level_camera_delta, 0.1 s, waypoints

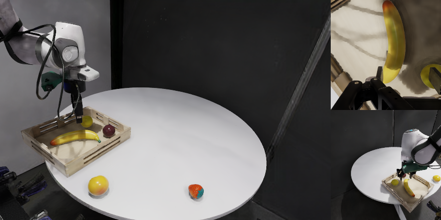R -299 432 684, 1 100 -4, -46 4 89, 68. Camera 532, 5 46 88, 99 -12 0

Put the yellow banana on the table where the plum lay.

R497515483504505501501
